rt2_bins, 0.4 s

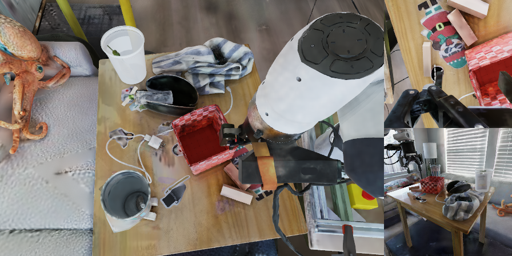R 357 134 143, 5 -14 -99, 100 9 4, 74. Camera 461 357 649, 3 -45 -89, -100 -7 0

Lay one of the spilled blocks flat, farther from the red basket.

0 121 144 126 173 134 115 1
